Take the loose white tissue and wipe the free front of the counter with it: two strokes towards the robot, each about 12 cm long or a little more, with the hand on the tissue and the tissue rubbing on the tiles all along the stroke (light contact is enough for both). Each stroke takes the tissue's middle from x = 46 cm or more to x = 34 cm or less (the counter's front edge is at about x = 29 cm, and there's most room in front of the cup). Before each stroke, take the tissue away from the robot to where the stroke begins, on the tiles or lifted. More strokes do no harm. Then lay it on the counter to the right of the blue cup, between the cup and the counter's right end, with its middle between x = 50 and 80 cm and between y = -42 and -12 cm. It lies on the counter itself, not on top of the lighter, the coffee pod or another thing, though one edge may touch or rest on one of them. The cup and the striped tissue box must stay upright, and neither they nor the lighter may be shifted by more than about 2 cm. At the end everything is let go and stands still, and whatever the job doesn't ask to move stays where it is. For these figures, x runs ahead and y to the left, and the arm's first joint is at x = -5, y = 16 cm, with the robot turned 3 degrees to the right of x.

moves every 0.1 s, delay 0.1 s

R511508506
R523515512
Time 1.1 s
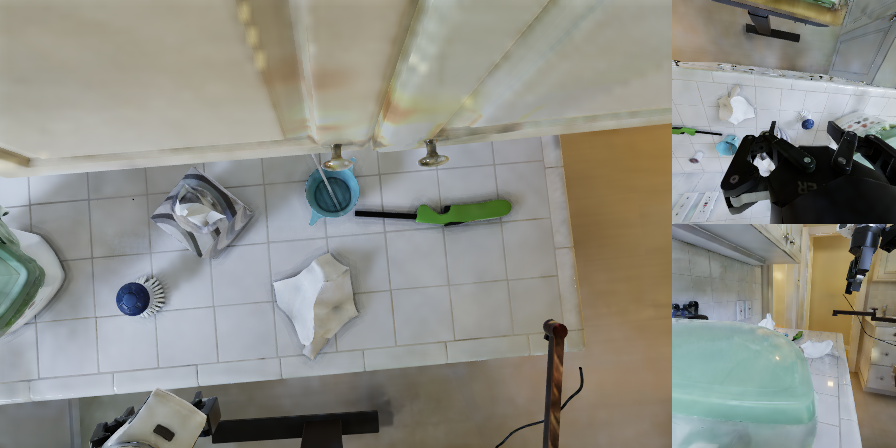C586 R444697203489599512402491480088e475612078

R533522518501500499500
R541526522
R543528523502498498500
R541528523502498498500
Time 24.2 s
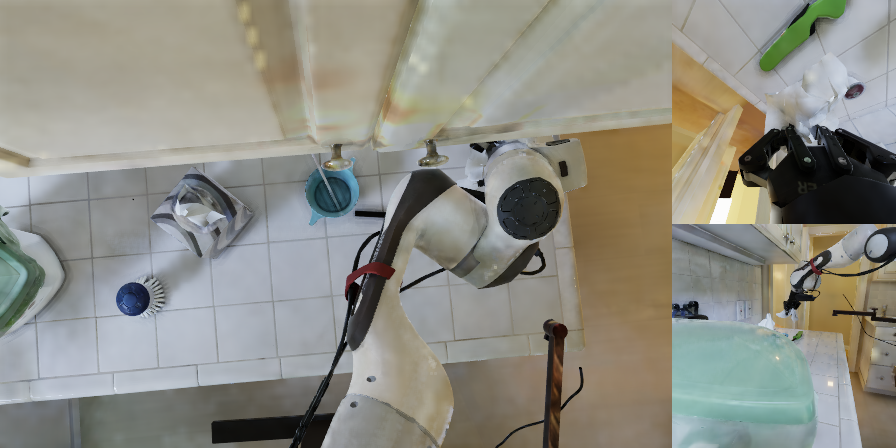C586 R575733300523590537415500552033e498653176

R512543516502503502490
R509540511502503502490
R506536508502502502490
R505531506503502502490
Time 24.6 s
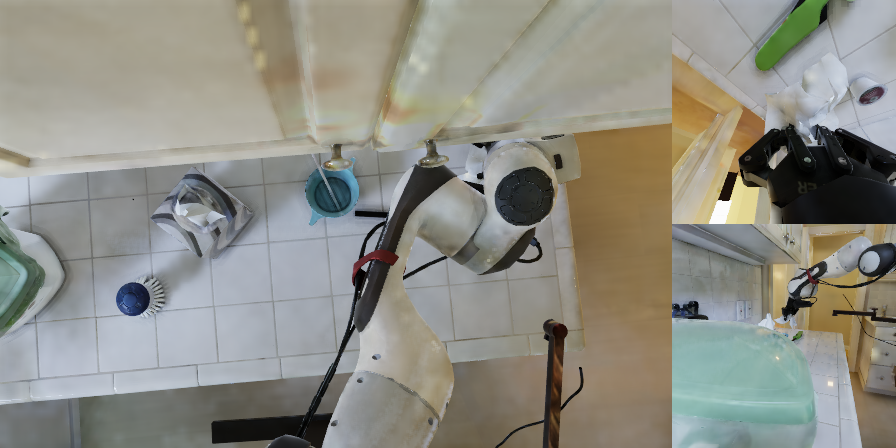C586 R578743303523591536415501552032e500663179

R505526506503503502490
R505522506504503502490
R505519505504503502490
R505518505504503502490
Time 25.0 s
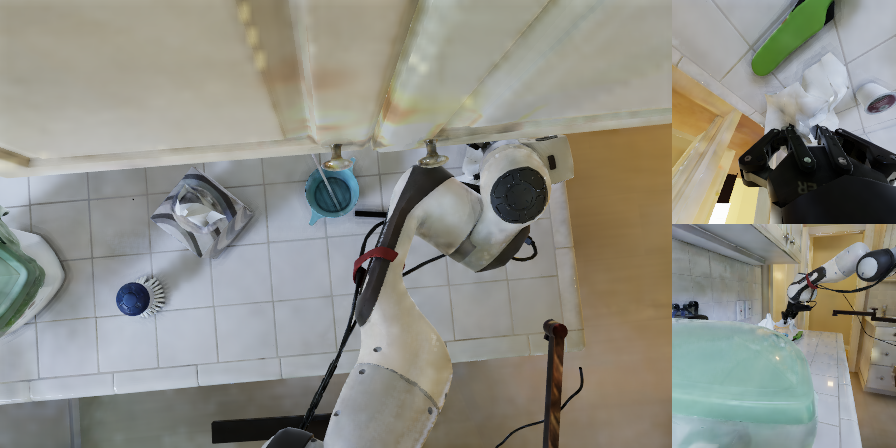C586 R578749303523591535415501552032e501666180

R504518505504503502490
R504518505504503502490
R504518505504503502490
R505515504504503501490
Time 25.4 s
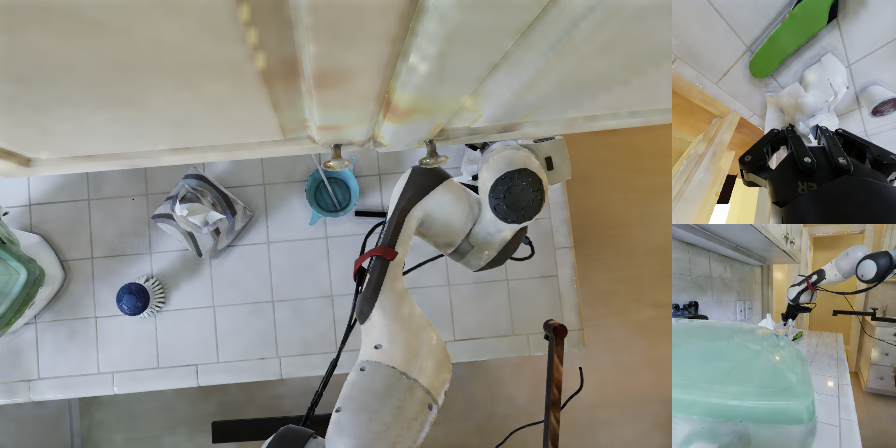C586 R578752303522591535415501552032e501668181

R505512504504503501490
R505510504504503501490
R504509503503503502490
R504509503503503502490
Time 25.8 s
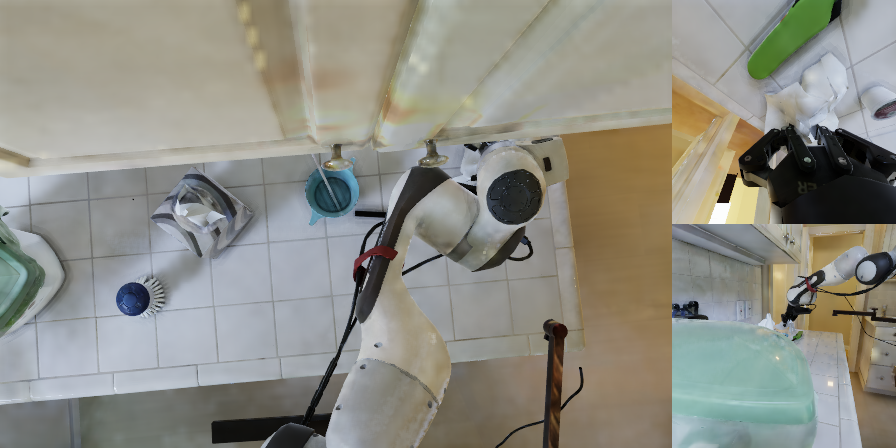C586 R578753304523591536415501552032e501669181

R504508503503502502490
R503506502
R502504502
R500501501
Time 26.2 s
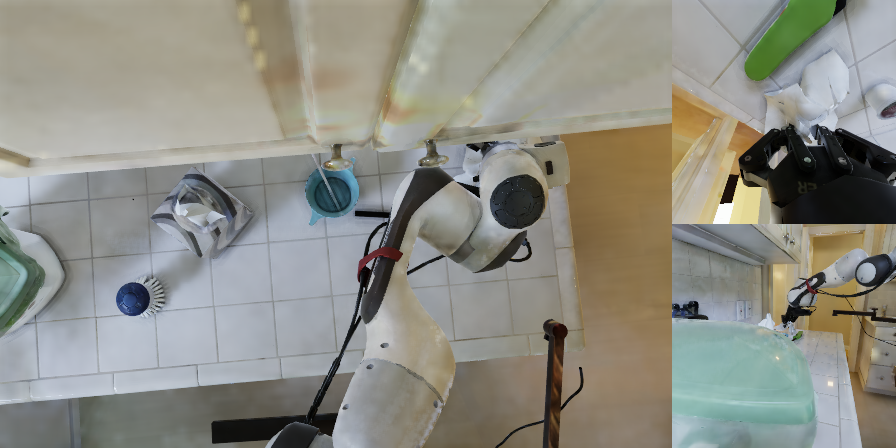C586 R579755304522590538416498554032e503671181

hold
R498499500
hold
hold
